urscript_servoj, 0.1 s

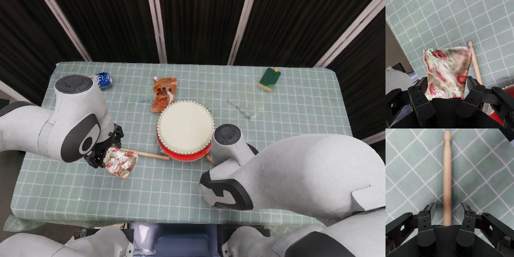R joints 33 -1 -18 -170 -14 159 119, 268 -176 25, -13 -12 -98, -71 71 1, 47. L joints -19 -26 13 -160 11 122 -123, 298 226 172, -21 10 -97, 86 -44 -23, 71. Camera 128 -42 855, 36 -1 -93, 0 -100 1
servoj([0.5773, -0.0145, -0.3096, -2.9605, -0.2526, 2.7799, 2.0829]) # right
rq_move(114) # right
servoj([-0.3383, -0.4452, 0.2244, -2.8003, 0.1860, 2.1298, -2.1445]) # left
rq_move(42) # left

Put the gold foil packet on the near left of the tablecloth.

servoj([-0.2743, -0.4872, 0.2591, -2.8650, 0.2451, 2.1794, -2.1093]) # left
rq_move(158) # left
